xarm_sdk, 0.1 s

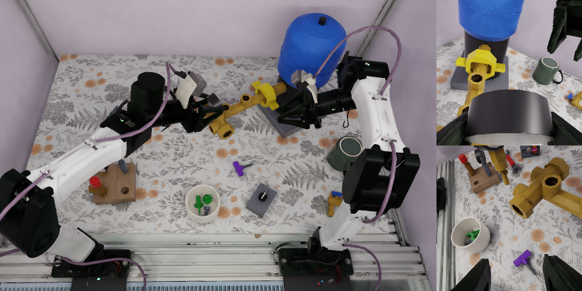R 318 -195 275, 7 86 -51, 94 -23 -27, 38. L 330 -15 291, 40 -87 -28, -86 -47 21, 54. Camera -161 4 956, 49 -4 -87, -1 -100 4
right.set_servo_cartesian([317.6, -195.0, 275.2, -152.6, -54.8, 52.9])
right.set_gripper_position(345)
left.set_servo_cartesian([330.5, -15.0, 290.7, 143.1, -69.4, -26.4])
left.set_gripper_position(489)

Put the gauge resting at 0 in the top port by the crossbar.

right.set_servo_cartesian([333.0, -198.3, 255.3, -144.2, -53.3, 41.4])
right.set_gripper_position(351)
left.set_servo_cartesian([358.1, -27.1, 281.3, 164.1, -63.0, -39.9])
left.set_gripper_position(117)
